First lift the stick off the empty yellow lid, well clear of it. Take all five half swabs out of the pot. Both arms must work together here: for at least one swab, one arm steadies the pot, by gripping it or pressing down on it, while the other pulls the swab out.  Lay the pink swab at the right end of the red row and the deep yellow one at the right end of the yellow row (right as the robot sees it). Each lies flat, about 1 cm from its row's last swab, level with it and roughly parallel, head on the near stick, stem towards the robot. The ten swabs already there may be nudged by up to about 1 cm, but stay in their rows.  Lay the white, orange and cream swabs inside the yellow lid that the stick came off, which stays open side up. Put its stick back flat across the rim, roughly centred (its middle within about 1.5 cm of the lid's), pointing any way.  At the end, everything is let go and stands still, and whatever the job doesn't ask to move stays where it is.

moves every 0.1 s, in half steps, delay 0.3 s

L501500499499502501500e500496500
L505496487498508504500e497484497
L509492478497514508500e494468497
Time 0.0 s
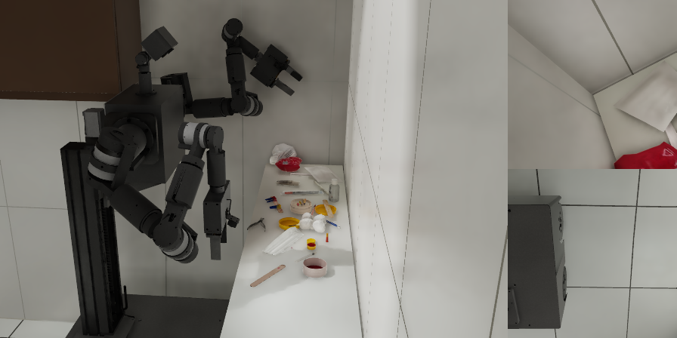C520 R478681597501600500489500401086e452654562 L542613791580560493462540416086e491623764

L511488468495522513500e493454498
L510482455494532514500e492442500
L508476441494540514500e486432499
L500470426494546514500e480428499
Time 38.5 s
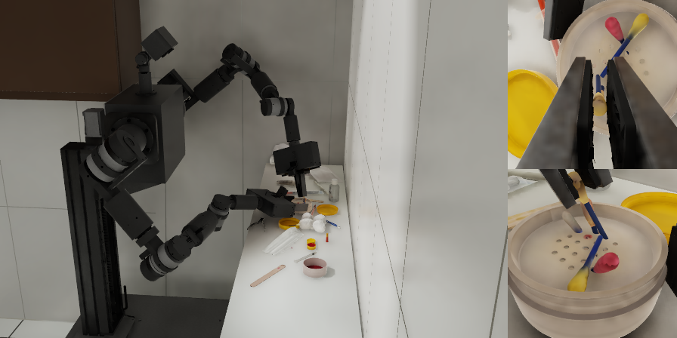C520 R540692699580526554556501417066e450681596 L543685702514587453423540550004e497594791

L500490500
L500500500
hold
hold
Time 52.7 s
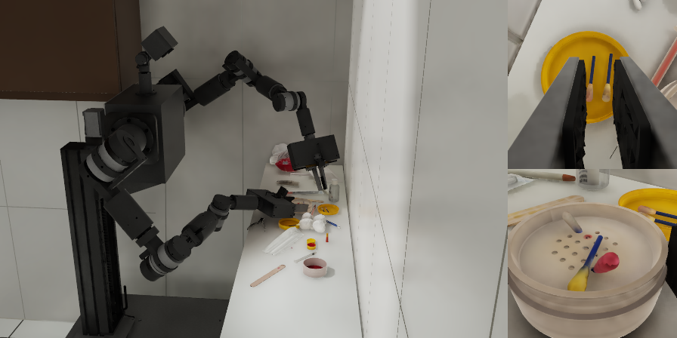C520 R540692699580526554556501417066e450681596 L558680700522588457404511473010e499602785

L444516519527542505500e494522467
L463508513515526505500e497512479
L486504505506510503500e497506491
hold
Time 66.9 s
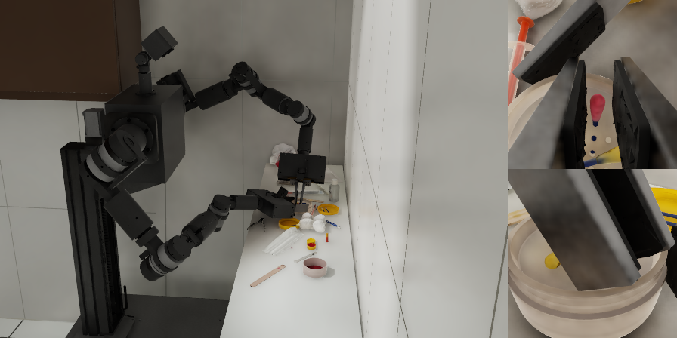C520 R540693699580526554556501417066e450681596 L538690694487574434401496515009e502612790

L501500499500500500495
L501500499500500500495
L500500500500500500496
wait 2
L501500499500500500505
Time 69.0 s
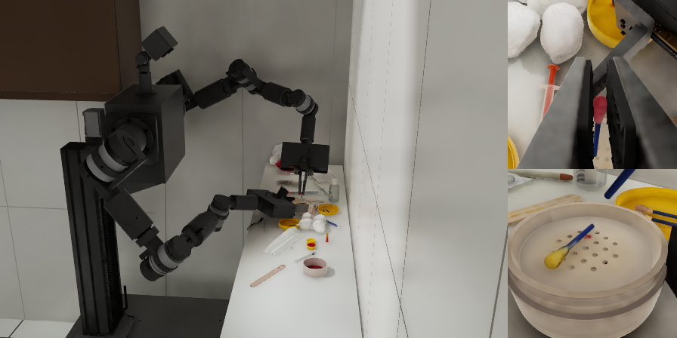C520 R540693699580526554556500417066e450681596 L540680691487574434401496515004e501609786

hold
R500500500500500500515 L500500500506468527500
R500500500500500500515 L500500500512438554500
R496494498500500500505 L500500500513432561500
R493488496 L500498500512432563500
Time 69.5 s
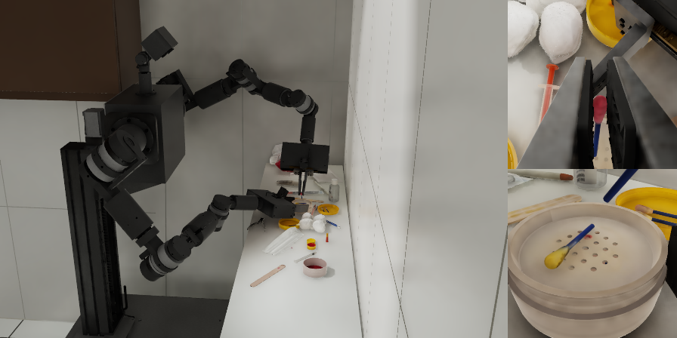C520 R540693699580526554556500417075e450681596 L540680691487574434401486504004e500609786

R493486496 L500500500512432560500
R493486496 L499500499512434557500
R496492496 L500498500506464533500e503506503
R496494496 L500500500506468530500e504510507
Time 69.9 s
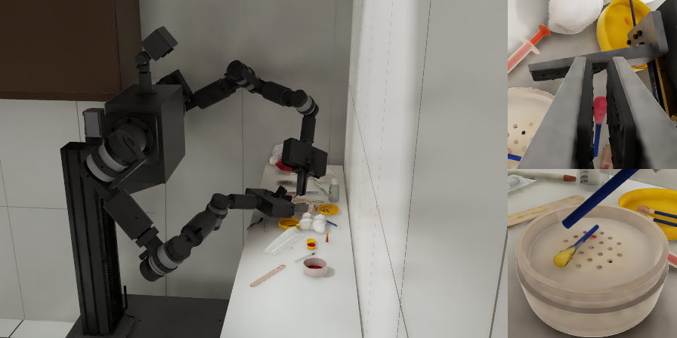C520 R539691699580526554556501417080e450681595 L540680691486574434424449459004e500607784

R496490496 L500500500508450544500
R496492496 L500500500507458537500
R496494496 L499500499506464533500
R496492496 L501500499507460534500
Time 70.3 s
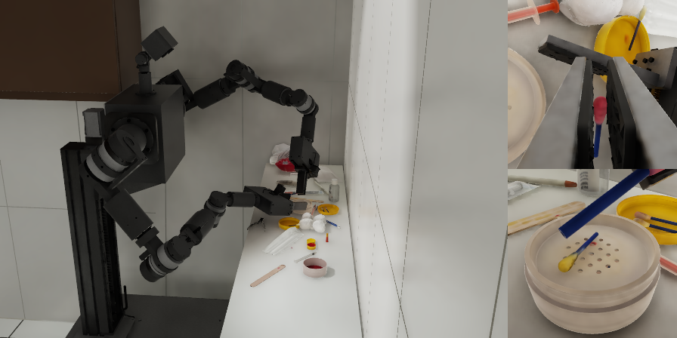C520 R537689698580526554556501417080e450681594 L540680691486574434471433431004e499606783

R497492497 L501500499507462534500
R497494497 L500500500505474526500e504506504
R496496498 L500500500503476521500e505504509
R497496497 L500500500506472524500
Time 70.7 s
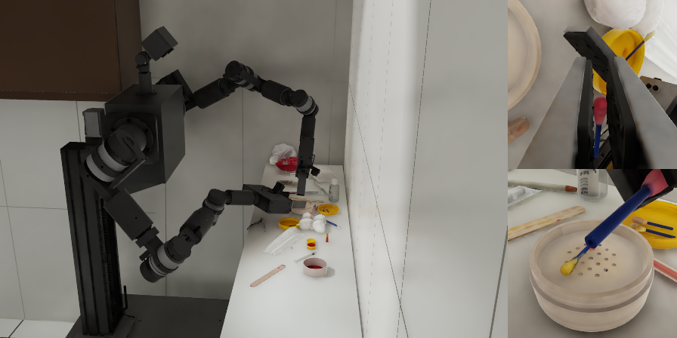C520 R537688697580526554556501417080e450680593 L540680691486574434505434425004e499606783

R497494497 L500500500505474523500
R499496499 L500500500505476520500
R499496499 L500498500505478520500
R499496499 L500498500502484514500e505506509
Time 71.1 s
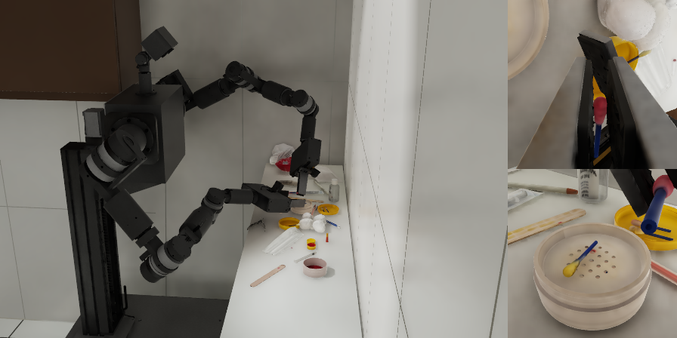C520 R536686697580526554556501417080e450680593 L540680691486574434533441427004e499606783

R499492499 L500492500500494506500e505504514
R500488500 L501482499
R501494499 L500488500
hold
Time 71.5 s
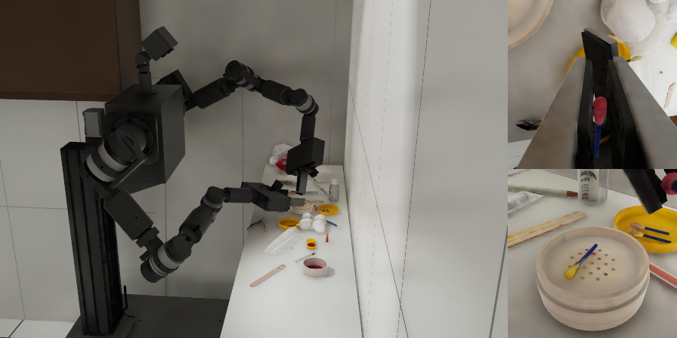C520 R535685696580526554556501417080e451680592 L539679690486574434550448431004e499606783

hold
hold
R500496489e500496492
R496486460498502504500e503484468
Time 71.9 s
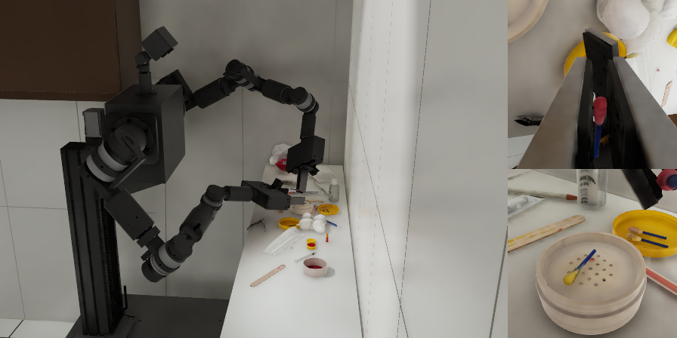C520 R535684696580526554556501417080e451679591 L540678690486574434550447431004e499606783

R490478430494504511500e505470444
R479474416491502514500e504458431
R466472420491500514500e498454428
R461480435491498511500e495460439
R472490458493498507500e493474460
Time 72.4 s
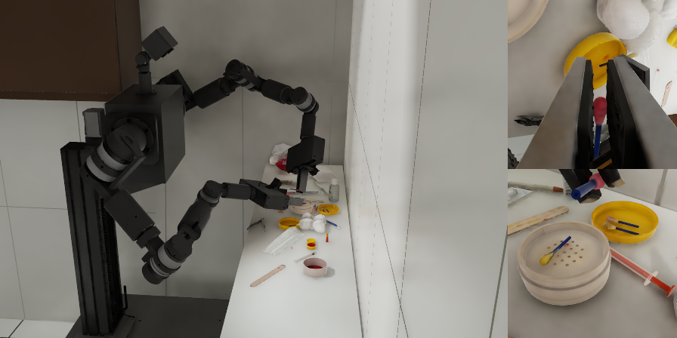C520 R532681684578534552555501417080e452674583 L540678690486574434550448431004e499606783

R489496483e496490484
hold
hold
hold
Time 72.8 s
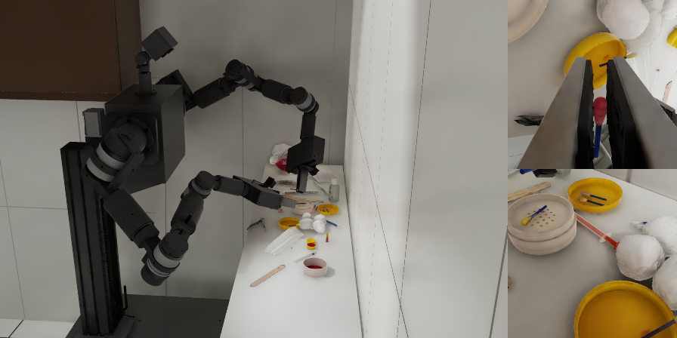C520 R527678675576541551556501417080e451668573 L540678690486574434550448431004e499606783

hold
L494506503503500500500e499498499
L478516509513504502500e497494494
L460528518523508504500e496494490
L445538529530510502500e496490490
L442542540535512500500e495486488
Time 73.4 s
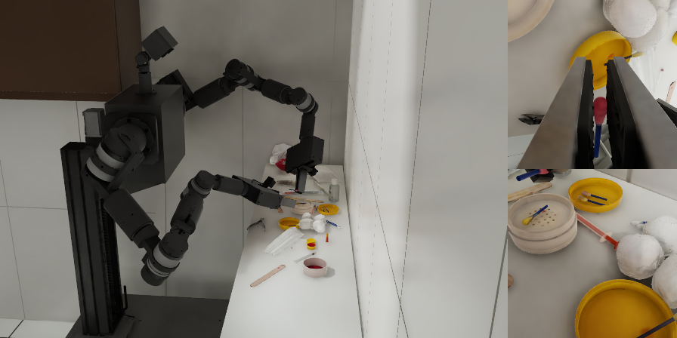C520 R526678675576541551556500417080e451668573 L538679691485575436550450430004e499605783

L447540549540512496500e492488483
L456534555543512490500e492486483
L470524558543510485500e491488481
L484514553540508482500e489488483
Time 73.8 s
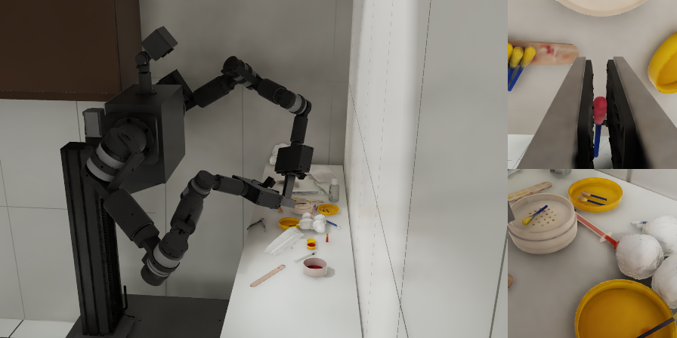C520 R527678675576541551556500417080e451668573 L527687698480588456545469417004e498603781

L496504545533508480500e491490484
L504498537526506478500e492490488
L508494526519502482500e495492491
L507494513512502489500e496496493
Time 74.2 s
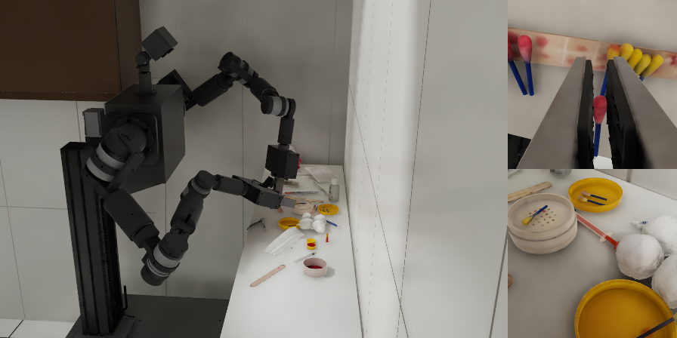C520 R527678675576541551556500417080e451668573 L521691710489598487537492408004e496601777

L501498504e497498497
hold
hold
hold
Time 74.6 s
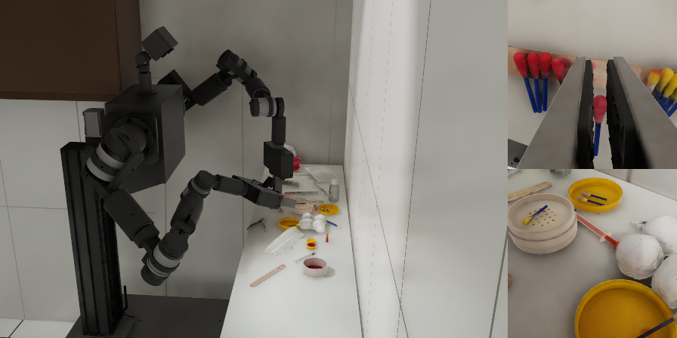C520 R527678675576541551556500417080e451668573 L521691715499600500535500406004e495599775

hold
L501512504
L503522506
L501518504
L500514503
L500514500e495492494
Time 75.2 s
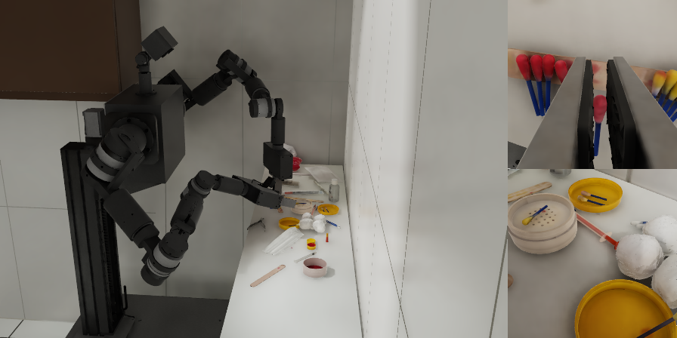C520 R527678675576541551556500417080e451668573 L522692715499600500534501406004e495599775

L501512499e493490493
L503508503
L501504501
hold
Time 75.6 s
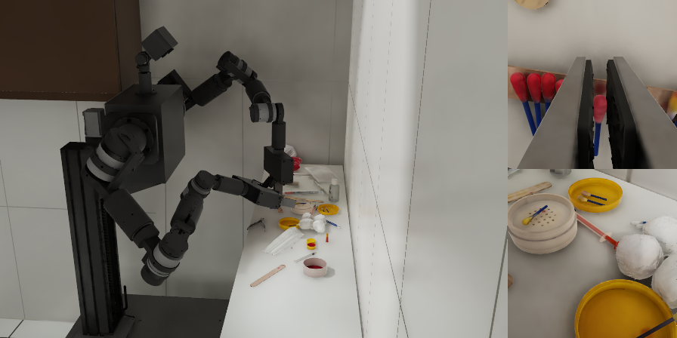C520 R527678675576541551556500417080e451668573 L522696716499600501535501406004e495600775

L500500500500500500514
L500500500500500500506
hold
hold
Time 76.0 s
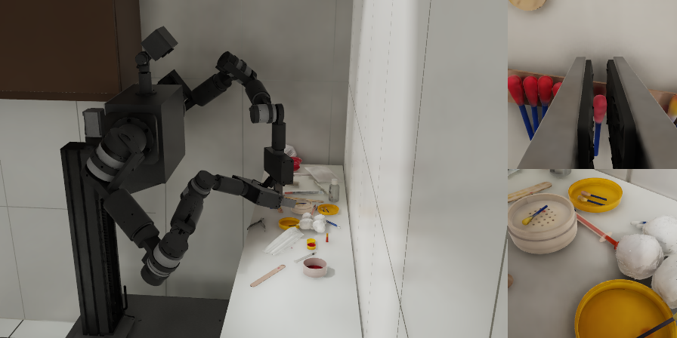C520 R527678675576541551556500417080e451668573 L522696716500600500535501406009e494600774

hold
hold
hold
L500486500
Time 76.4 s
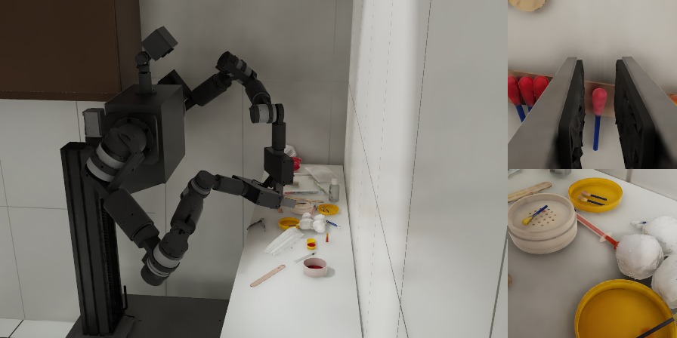C520 R527678675576541551556500417080e451668573 L522696716500600500535500406011e494599774

L500474500
L509440492500500500507
L518410484500500500507
L513444488
L503488497
hold
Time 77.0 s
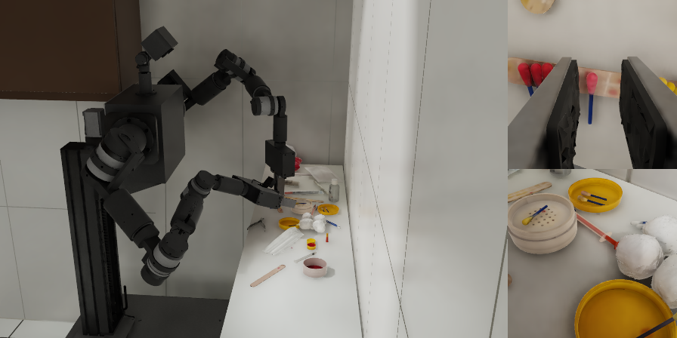C520 R527678675576541551556500417080e451668573 L524687715499600500535500406016e493597774

hold
hold
hold
L501500499499502499500e501500501
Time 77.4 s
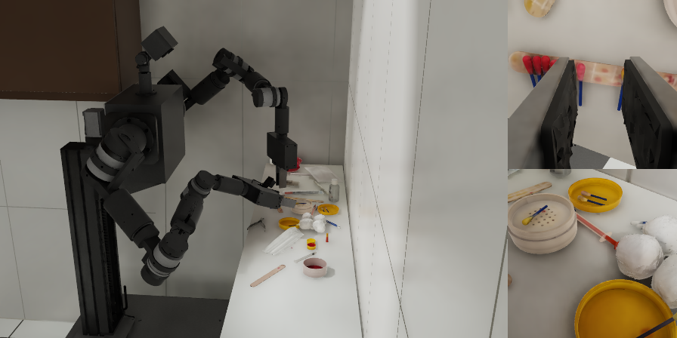C520 R527678675576541551556500417080e451668573 L525682714500600500535500406017e492596772

L509504495497512497500e503504500
L516510488497524494500e503512497
L522514482497536491500e506518495
L528516477496544490500e506522495
L531516474496546487500e506522495
L529516473498548486500e506524495
